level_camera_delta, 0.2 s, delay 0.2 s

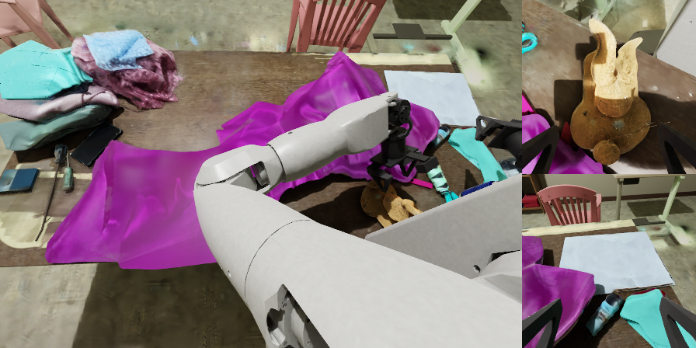R 694 535 415, 13 37 92, 99 -1 -14, 89. L 411 621 263, 35 76 -55, -85 0 -53, 89. Camera 752, 4 91 41, 100 -5 0

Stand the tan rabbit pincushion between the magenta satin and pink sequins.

R498502500500500500500 L506521484500499500499
